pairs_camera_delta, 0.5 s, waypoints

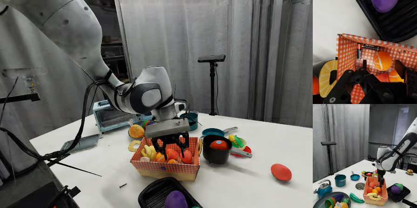R 70 203 566, 24 94 26, -97 20 16, 63. Camera 471, -15 -94 -31

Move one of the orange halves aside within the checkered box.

position x=-10 y=-4 z=+7 rotation rx=+0.3 ry=-4.9 rz=+3.0 grip=+6
